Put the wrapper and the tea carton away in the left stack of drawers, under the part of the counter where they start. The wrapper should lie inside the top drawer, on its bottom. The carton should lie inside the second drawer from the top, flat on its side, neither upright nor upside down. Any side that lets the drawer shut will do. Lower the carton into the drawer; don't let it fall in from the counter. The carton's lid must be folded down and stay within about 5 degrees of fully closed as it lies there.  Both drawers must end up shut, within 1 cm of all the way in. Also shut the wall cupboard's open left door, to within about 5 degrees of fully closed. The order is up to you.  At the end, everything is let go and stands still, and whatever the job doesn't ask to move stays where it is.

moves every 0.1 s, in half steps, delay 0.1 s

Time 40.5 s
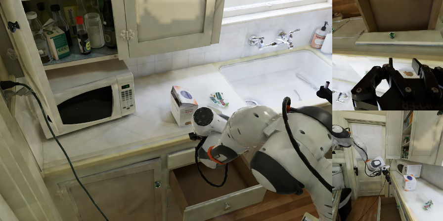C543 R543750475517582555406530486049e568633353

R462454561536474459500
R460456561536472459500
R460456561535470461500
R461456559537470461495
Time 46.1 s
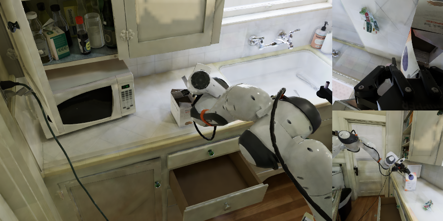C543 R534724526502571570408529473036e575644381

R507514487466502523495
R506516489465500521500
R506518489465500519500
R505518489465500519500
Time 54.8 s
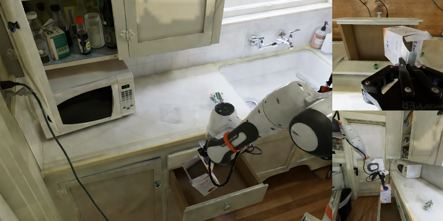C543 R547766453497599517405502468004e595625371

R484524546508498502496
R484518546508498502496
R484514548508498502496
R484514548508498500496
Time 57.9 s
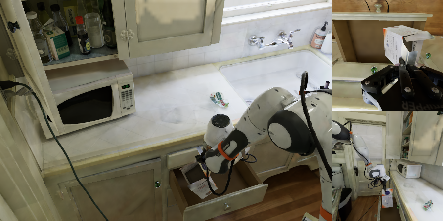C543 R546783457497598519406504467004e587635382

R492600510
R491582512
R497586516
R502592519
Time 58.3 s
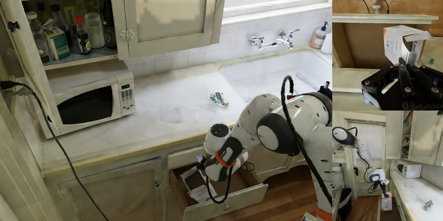C543 R547795457497598519406503467004e583643387

R506586520
R529580525
R550572531
R549554531
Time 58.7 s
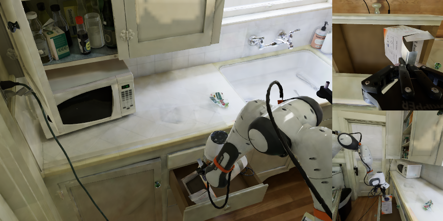C543 R550805458498598519405504468004e581649392

R560546536
R568540535
R555536528
R562540528501496504496
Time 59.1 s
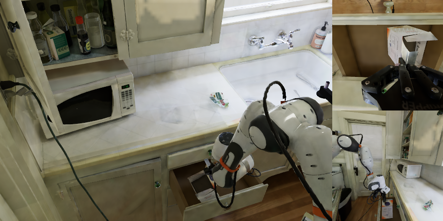C543 R561809463499598520405505470004e585653397

R563542528501496504496
R552540524499494504496
R560540525499494504496
R563538528499494504496
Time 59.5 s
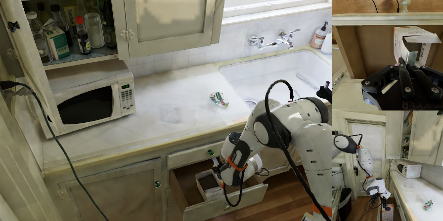C543 R571812467498598521405505470004e591656401

R554534524499496504496
R558540525499496506496
R562546526499496506496
R551544521499494506496
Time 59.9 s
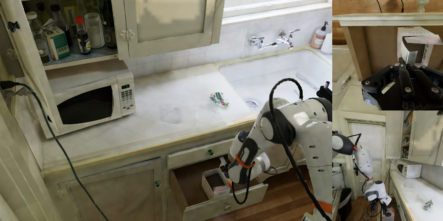C543 R581815470498598520405504470004e598658405

R556552524498496508496
R558564525498496508496
R547566520498496508496
R545584518497496512496
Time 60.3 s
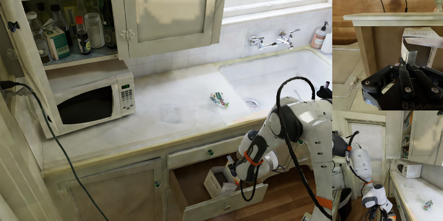C543 R592817474497598521405503470004e607661409

R542598515495496513496
R525592507495496513496
R516606501492496519496
R507614497491496523496
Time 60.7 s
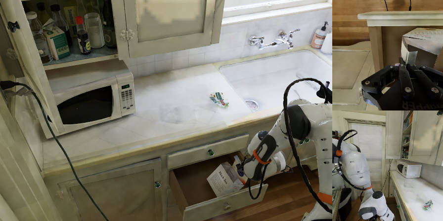C543 R601824478494598520405500470004e618668412

R495598495491496521496
R485594495491496523496
R475584494491496523496
R466576495493496523496
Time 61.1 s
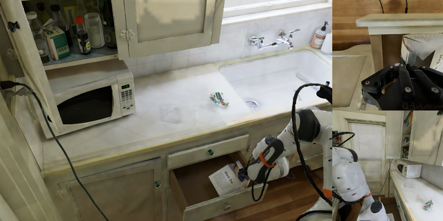C543 R603835477485598516405491469004e630678415

R460564493494496519496
R459550493497498516496
R457540493497498512496
R459532493497498512496
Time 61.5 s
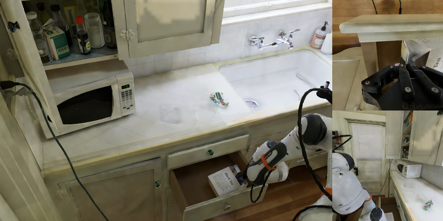C543 R600841476479597515406484469004e635685415

R460526493498498510496
R464524494498498510496
R469524493498498510496
R471524494498498508496
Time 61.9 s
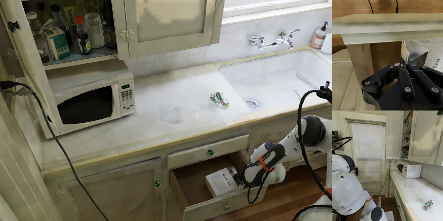C543 R596843476477596514407482469004e635688415

R477520493498498508496
R481518494498498508496
R482516496499498506496
R484514497499498506496
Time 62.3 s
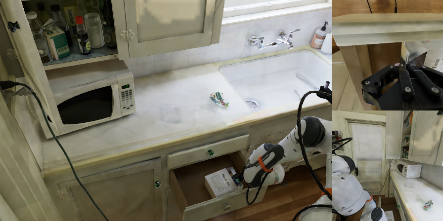C543 R595844475477596514407482469004e635689415

R484514497499498506496
R484514497499498506496
R487514495499498506496
R493512496
R498506498
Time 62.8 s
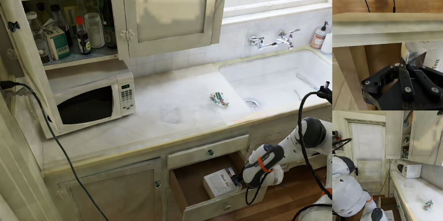C543 R593845475474596513407479468004e636691415

R500502500
hold
hold
hold
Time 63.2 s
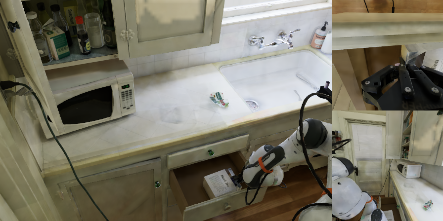C543 R593846475473595513408479468004e637692415

hold
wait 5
R500498498498500500514
R500498498498500500514
R502496500498500498513
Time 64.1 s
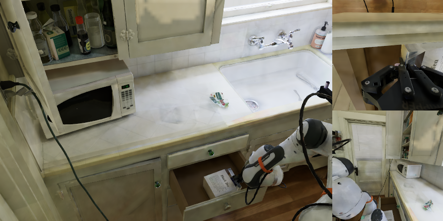C543 R593846475473595513408478468014e637692415

R504498499
R505500497
R505502497
R505502495
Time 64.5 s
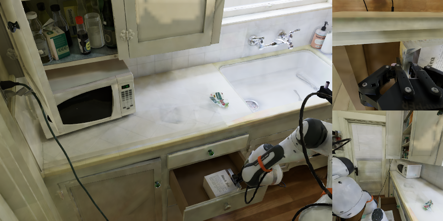C543 R592845475473596513408478468018e637691415

R507502497
R507502497
R504500499
hold
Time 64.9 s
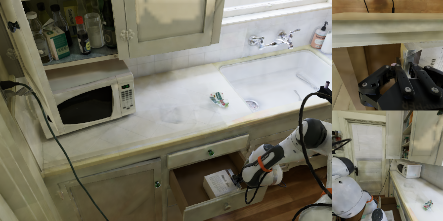C543 R593846475474596512408479468018e636691415

R505478505493500503508
R508458510485498505508
R513438517478498506514
R515424526476496507508
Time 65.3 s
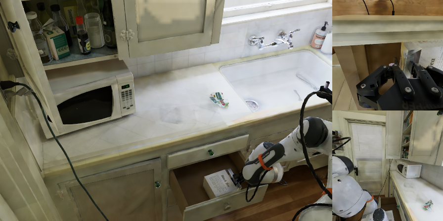C543 R594843475475597506408478469028e638688414

R499452522483496515524
R478488518489496520518
R459522511493498525533
R446544511494498527524
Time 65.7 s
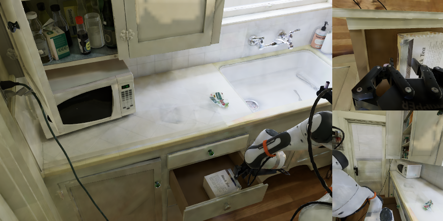C543 R594835476471596496409471470055e642686413

R436548511498500526523
R430542511501502525515
R431530507502502519507
R435520508503502513500
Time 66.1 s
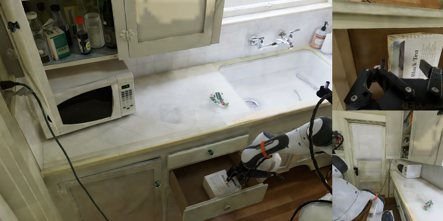C543 R585841474463592493412462471079e643692413

R446512511504502509500
R456508515507502508500
R465506519507504506500
R473506519507506506500
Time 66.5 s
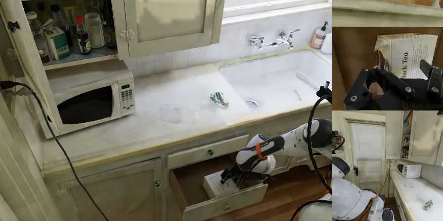C543 R578841472461592492413461470080e641694414

R482506519505506505500
R486508517505506505500
R486504517505506505500
R486502517505506505500
R506460520505506505500
R524418522505506503500
R532392511511506488500
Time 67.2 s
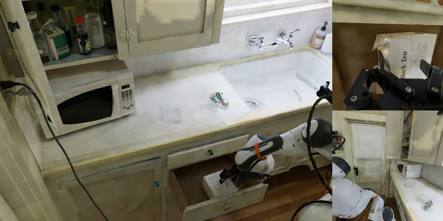C543 R578839474461592493413461469080e640690414

R539376498514506474500
R533386481517504461494
R525402471519502451494
R517414469520500447492
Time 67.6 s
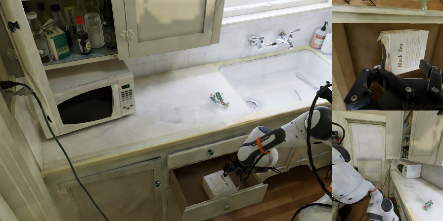C543 R583825473475597499408476469073e632674412

R511420470522500447500
R509440479516500465500
R507462485512500482500
R510484490507500495500
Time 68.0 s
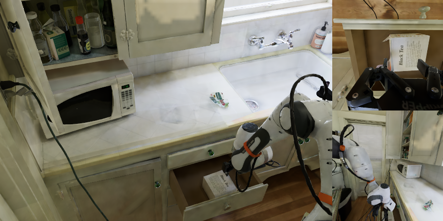C543 R582815470497600506405499468070e612659409

R519502496
R517508498
R507510497
R498508498
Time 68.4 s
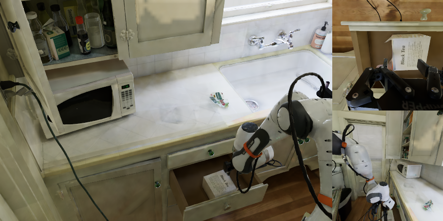C543 R585814470498600507405501468070e610656407

R494508499
R492506500
R489506502
R491504502
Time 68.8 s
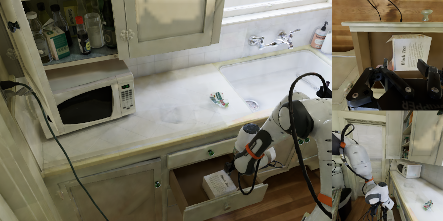C543 R585814469498600508405500468070e611657407

R495504503
R499502506
R501502506
R501502506
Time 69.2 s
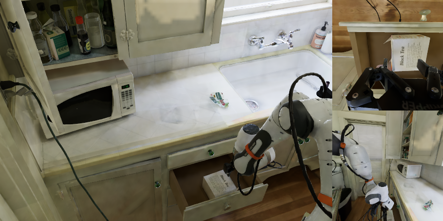C543 R585815469497600508405500468070e611657408

R499502504
hold
hold
hold
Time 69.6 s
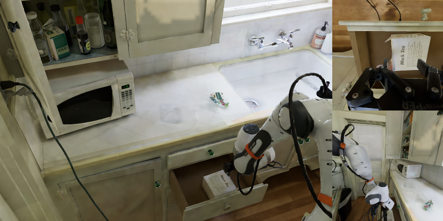C543 R584815470497600508405499468070e611657408

hold
hold
R508500471498500498478
R517502442498500498478
R522504419497500497481
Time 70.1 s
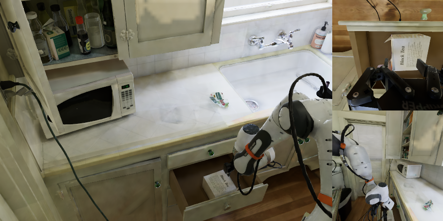C543 R585816468497600507405499468057e611657408

R529500402498500498470
R533494395499502496478
R535486397499502496480
R535486397499502496468
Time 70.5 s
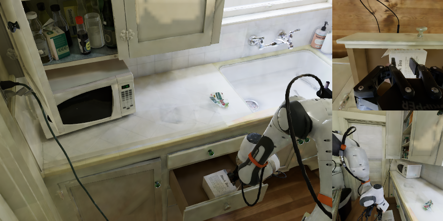C543 R588820455496600505406498467029e610657407

R534488399501502496477
R536492401503502497479
R529518424509502498481
R521542449512502501491
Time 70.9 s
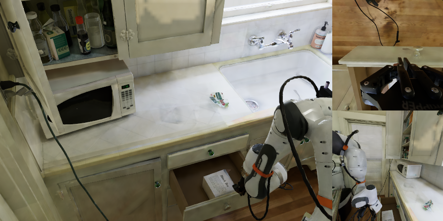C543 R591821441496600506406498467005e605657407

R515568468516502501495
R514560483512502501500
R511570505516502499500
R506576528520504500500
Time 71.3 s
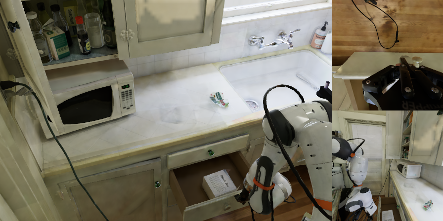C543 R591830436493599511406498466000e599666409

R504570540520504500500
R499552553518502500500
R496532567516500499500
R495512579515502499500
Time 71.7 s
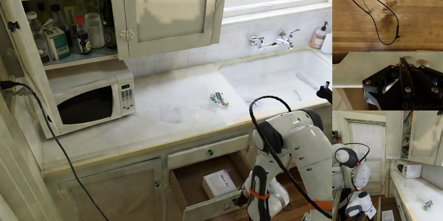C543 R589839440491598518406498467000e595676411

R494500583513502499500
R491496590513502499500
R484496603515504499500
R480496612514504501500
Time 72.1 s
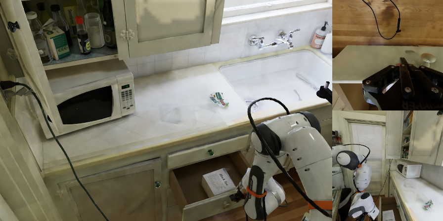C543 R587840449490597523406499466000e595680412

R476494622516504501500e509520506
R473494625516504501500
R476494620516504503500
R476494622518500504500
